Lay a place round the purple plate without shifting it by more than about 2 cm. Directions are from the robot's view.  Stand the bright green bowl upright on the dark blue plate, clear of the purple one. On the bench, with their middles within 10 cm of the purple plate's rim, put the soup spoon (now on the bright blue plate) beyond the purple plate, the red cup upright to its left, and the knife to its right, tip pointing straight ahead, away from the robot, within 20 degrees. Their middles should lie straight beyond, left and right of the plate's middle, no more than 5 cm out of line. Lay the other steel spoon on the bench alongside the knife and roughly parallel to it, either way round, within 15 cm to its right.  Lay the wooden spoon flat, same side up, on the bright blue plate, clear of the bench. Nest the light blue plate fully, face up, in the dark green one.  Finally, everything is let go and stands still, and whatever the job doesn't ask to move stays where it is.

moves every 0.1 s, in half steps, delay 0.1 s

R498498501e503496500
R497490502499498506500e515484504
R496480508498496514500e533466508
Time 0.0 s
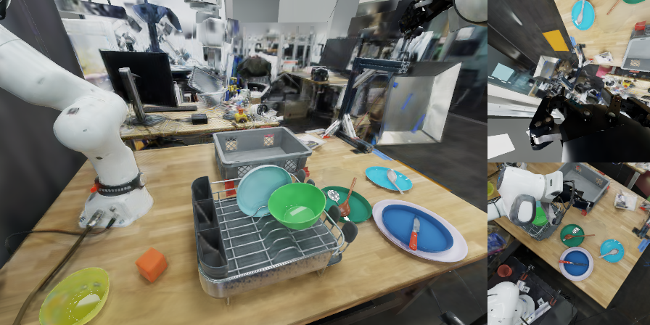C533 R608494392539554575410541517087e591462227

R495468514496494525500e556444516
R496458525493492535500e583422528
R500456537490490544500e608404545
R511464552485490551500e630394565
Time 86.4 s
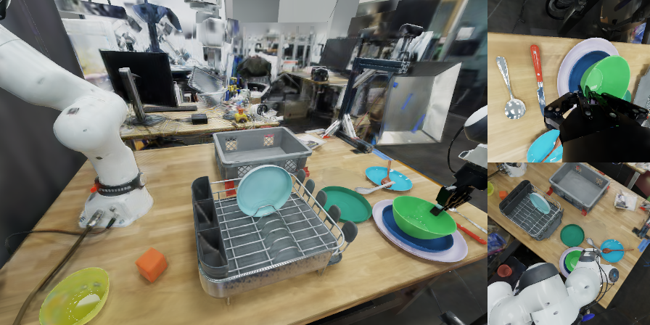C533 R656618362464593488410463479017e668461304

R502500499500500500508
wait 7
R511466502
R524432505
R523396498500500500505
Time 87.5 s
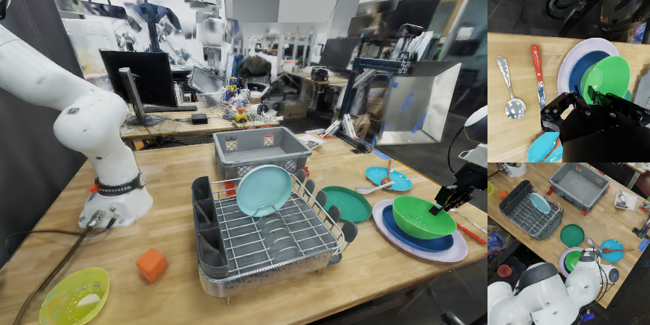C533 R656617363465593489410463479030e668460303

R519372486498500501505
R502362466498498501513
R488366444496500501509
R484402445494500499507
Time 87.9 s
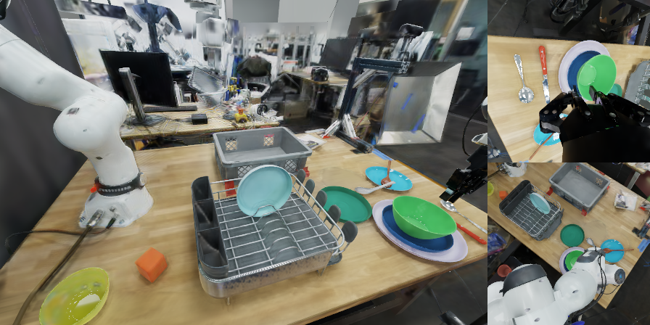C533 R659602364464593490410463478040e665453296

R486438453
R488470467
R488488474496504501500
R489494481494504502500
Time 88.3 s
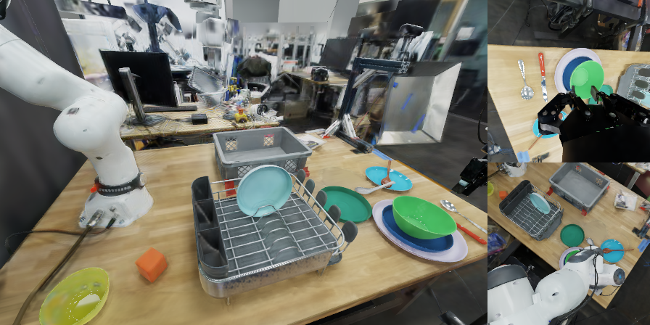C533 R658593360465593489410464476044e660446287

R492492489
R496490495
R502490499
R503494500
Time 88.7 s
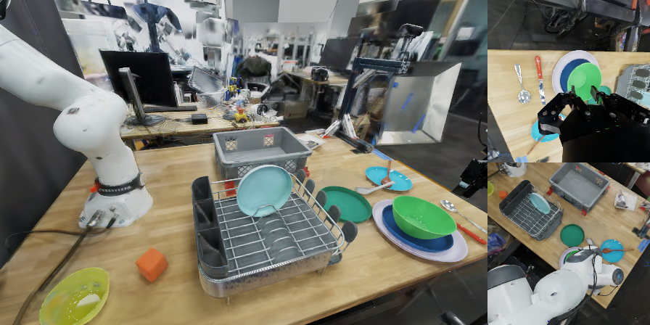C533 R657593358464592488410462479044e660446287

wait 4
R499502498e498500501
R492502499499500498500e496500501
R480500497498502497500e490498500
R465500496494502495500e483498500
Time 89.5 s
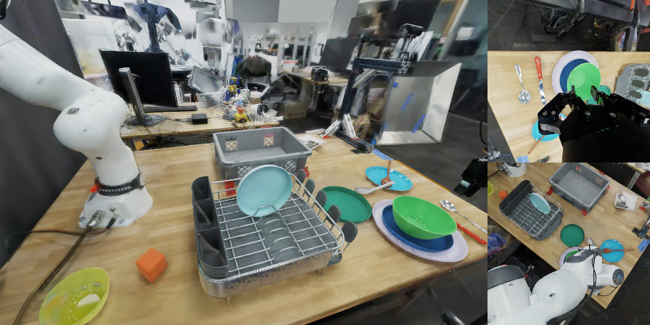C533 R657592357464592488410462479044e659446286

R451498494492504493500e476496498
R437496489490506490500e468494497
R427496485489508488500e462492493
R420494479488508487500e458490491
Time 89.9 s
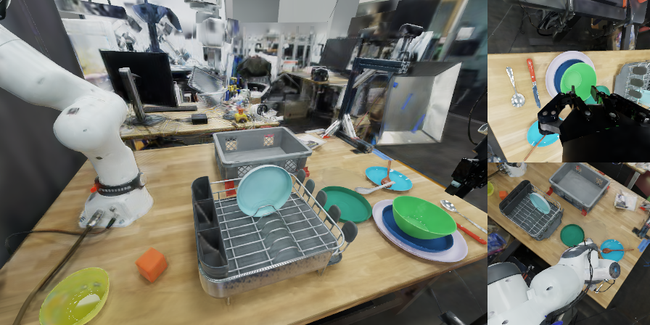C533 R649592356465592485409463484044e657445286

R414494474487510485500e456490488
R410494469487512482500e454490484
R405494463486514481500e450488480
R401492457486514478500e449488475
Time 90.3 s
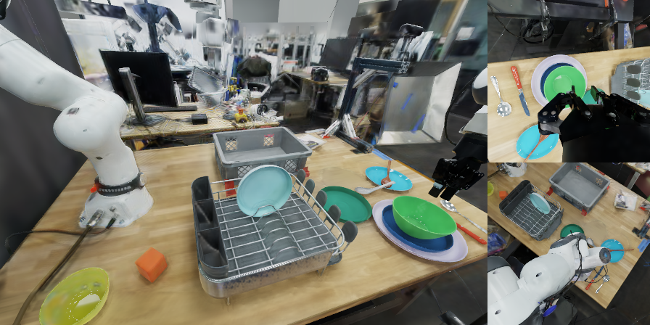C533 R634592353470593479406467492044e651444285

R399492450488516477500e449488471
R398492443488516474500e451486467
R398492436490518473500e453486463
R400492429493518473500e455486459
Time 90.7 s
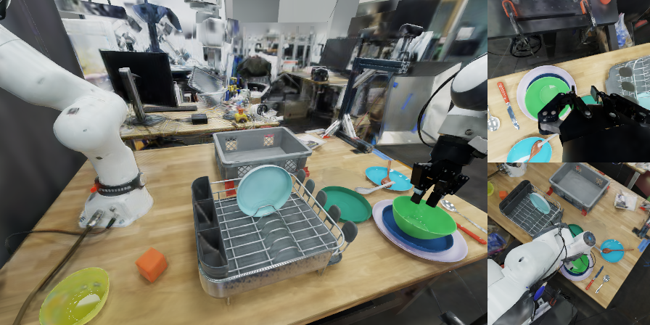C533 R617591344478594473403477502044e643443282

R403490423494520472500e458486454
R407490417497520472500e463486450
R410490412499522471500e469486448
R415490409501522472500e474488447
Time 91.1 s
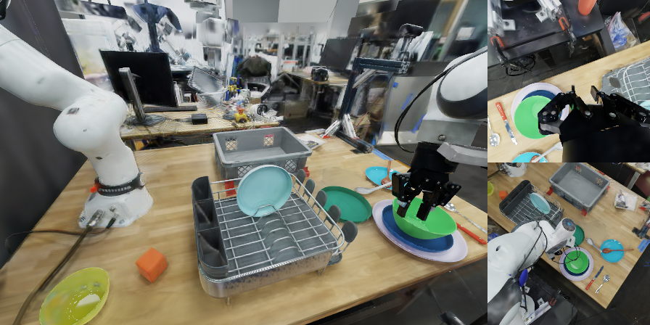C533 R602590333487594469401489511044e637441277

R421492404504522472500e478488447
R427492402507522472500e485488446
R433492400508522474500e491490447
R441492400509522476500e496490448
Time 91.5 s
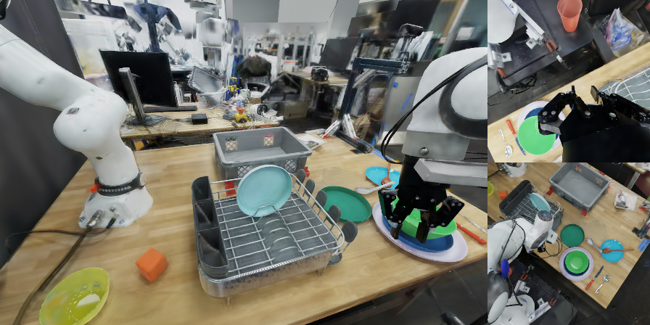C533 R586589315499595468403506523044e633440269

R445494399512522476500e500490450
R452494398513522478500e504492452
R457494398516520481500e508492454
R463494400515520484500e514492455
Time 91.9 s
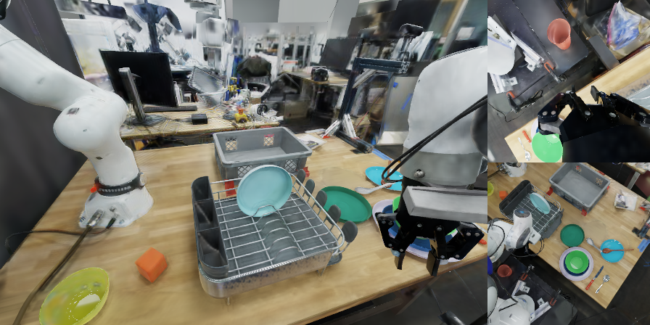C533 R579588301507595470407517533044e632438263

R471494404517520485500e517492460
R477494412516518488500e521494465
R482494419517518490500e523494471
R486494423516516491500e524494475
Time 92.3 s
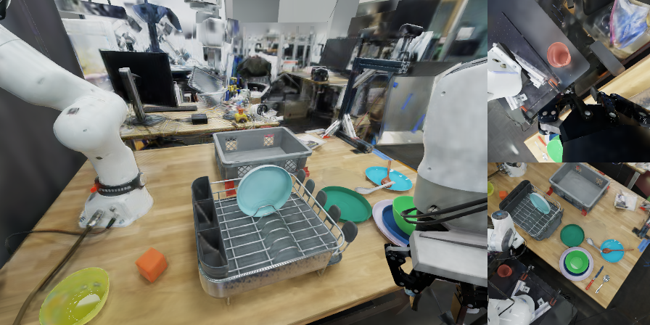C533 R574587282515596475414525544044e633437256

R489496428515516494500e523496478
R492496436514514495500e521496482
R496498444513512498500e522496486
R494498452512512499500e520498490
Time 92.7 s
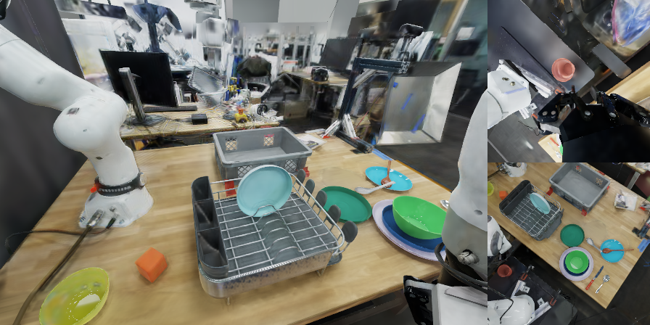C533 R573586270520596480419527552044e636437252

R495498459510510500500e518498491
R495498469508508501500e515498494
R495498479507506502500e512498496
R493498488505504504500e509498498
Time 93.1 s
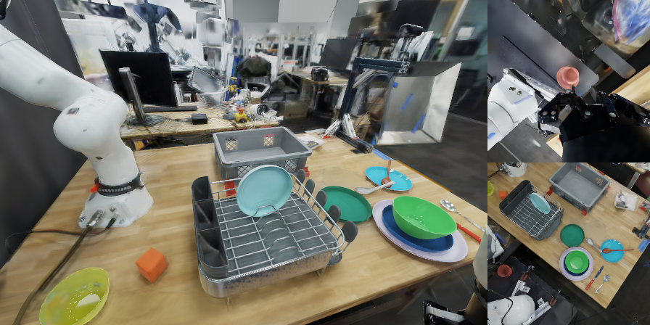C533 R573586263521596483423527557044e638437251

R492500496e506500501
R491500502
R491500504
R491500504
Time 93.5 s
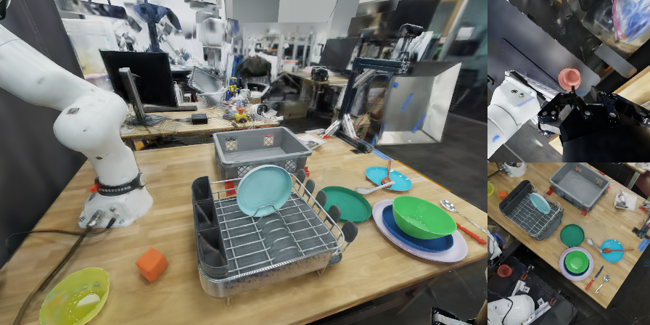C533 R574586261521596484424527559044e638436250

R491500504
R492500503
R496500501
hold
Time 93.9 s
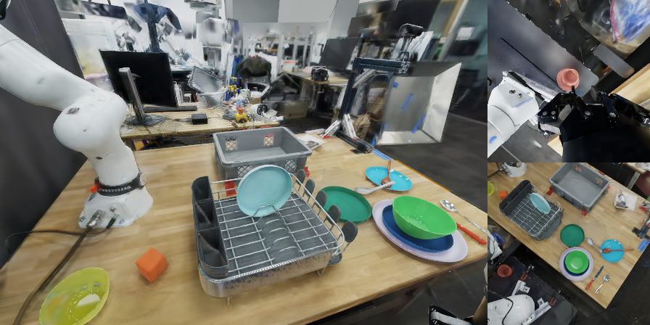C533 R573586262520597485423525559044e639436250

hold
hold
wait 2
R506528495500500500490
R512554489500500500490
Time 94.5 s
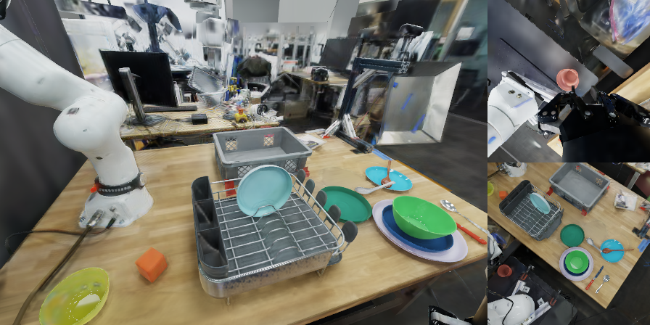C533 R572586262519597485423524559043e638436251

R517578483499500498492
R519594476
R515590477
R509582478
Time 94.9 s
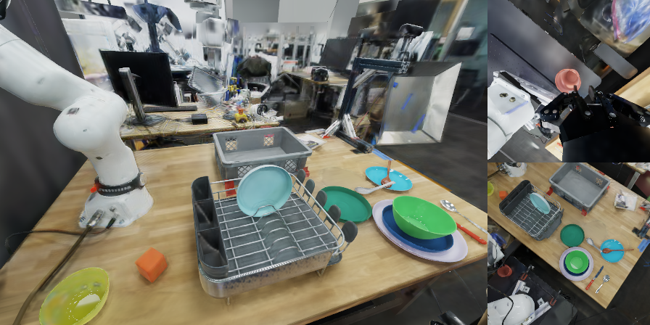C533 R575594261518597487422522559033e633437252

R504564482
R500550483
R497536485
R495528486
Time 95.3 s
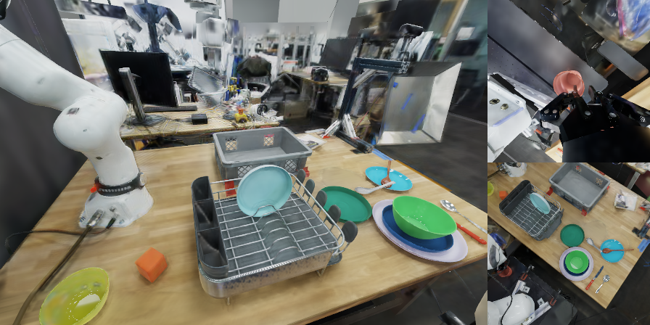C533 R577602259519597487423523560033e624439255

R493520488
R490516487
R490512487496498498466
R490512487496498498466
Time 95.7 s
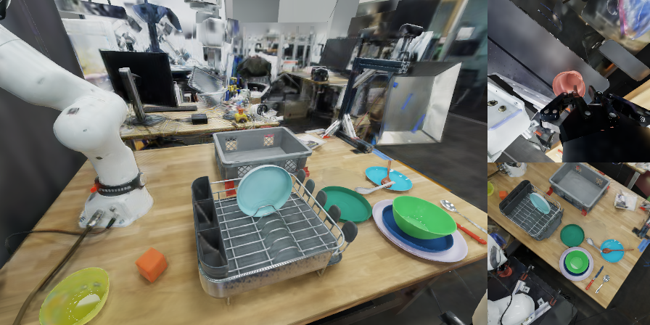C533 R578604259519597487423523560032e622440255

R492510489496498498468
R490510490496498498478
R491510492497500500486
R492508496497500500494
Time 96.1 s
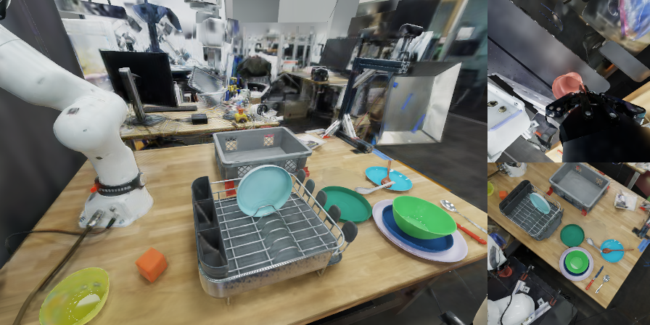C533 R577604258519597486423524559005e621440255

R495508496497500500495
R496508498497498500495
R496508498
R496508498
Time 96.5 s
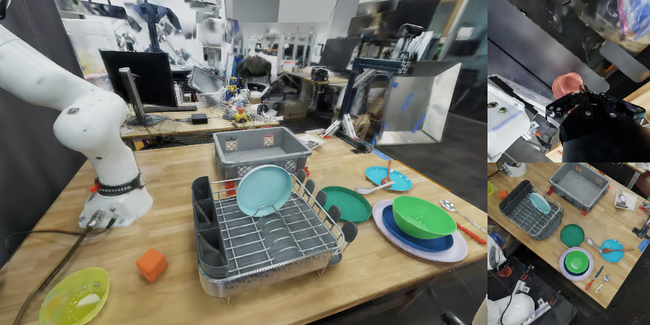C533 R577604258519597486423524560005e621440255

R497508500
R497508500
R497484500
R497458500
R497434500
R500412500
R503422500
R507440502
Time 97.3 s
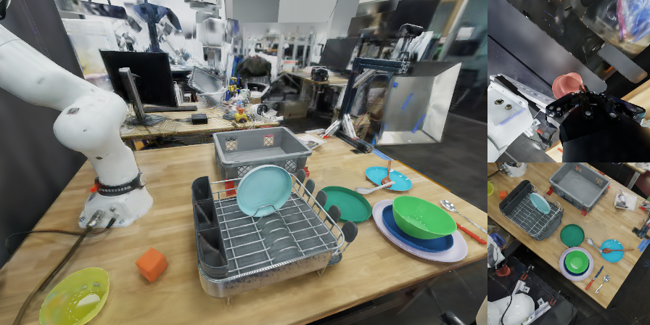C533 R575599257519597485423525559005e626439254

R512462503
R520480503
R522488503
R522490503
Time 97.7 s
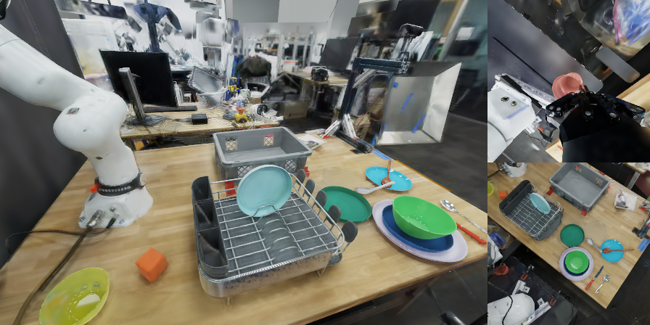C533 R574594257518597485422524558005e632437252

R516488505
R511488504
R505492504
R502496503
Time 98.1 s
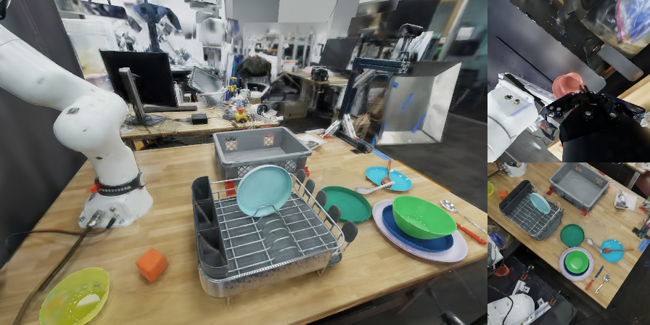C533 R576593258519597485423525559005e634437251

hold
hold
hold
R497504500
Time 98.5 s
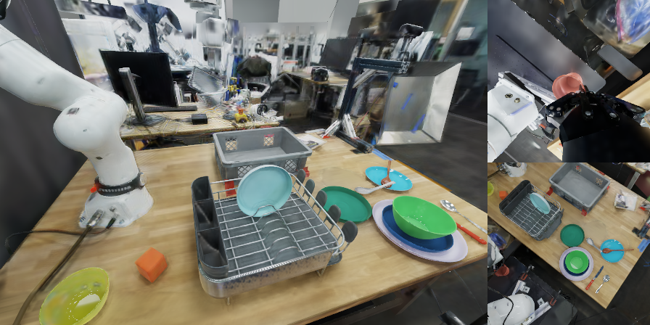C533 R577592258519597485422524558005e636437251

R497502500
R497502500
R497502500
R497502500
R497502500
R497502500
R497502500
R497502500
R497502500
R497502500
R497502500
R496502501
R497500500
hold
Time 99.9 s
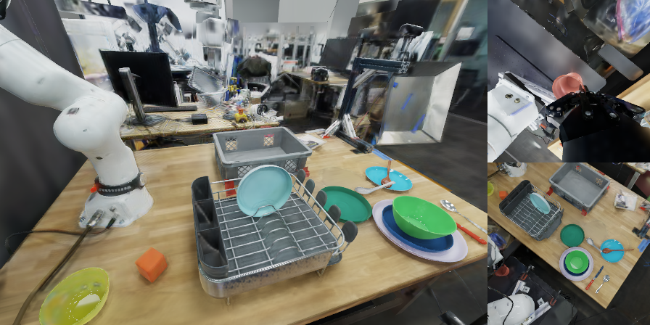C533 R577593258520597485423525559005e635437251

hold
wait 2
R504500529
R508500558
R512500583
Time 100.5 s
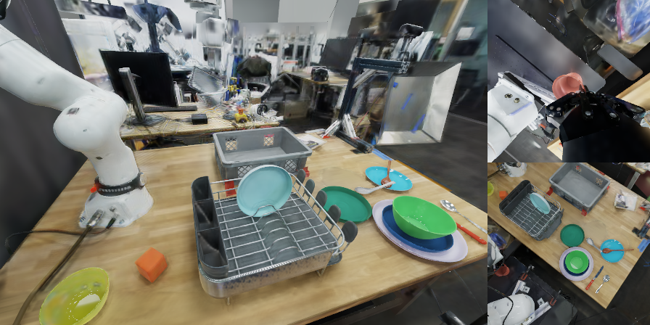C533 R577593259520597486423524559005e635437251

R514502599
R516502603
R517502600496496498495
R518504599496494498495
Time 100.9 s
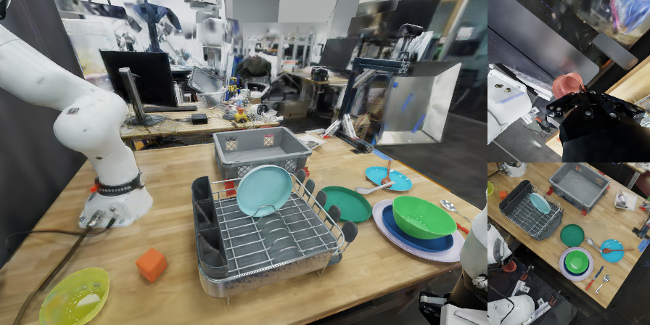C533 R578593273519597487424523561005e634437254

R515506598496494498495
R516506595496494498495
R517508597496494498495
R518508599496494498495
